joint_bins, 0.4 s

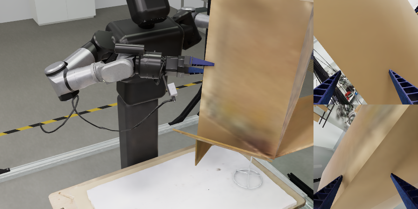R joints -63 -69 28 -114 -91 23 52, 486 -9 685, 58 81 -9, -68 41 -61, 103. L joints 65 38 66 -138 14 -34 47, 264 392 678, 91 -30 27, -11 -83 -55, 103. Camera 1421 -718 1223, -76 41 -50, 48 88 0

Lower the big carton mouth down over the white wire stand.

143 133 127 124 130 123 117 255 123 124 109 130 119 123 138 255
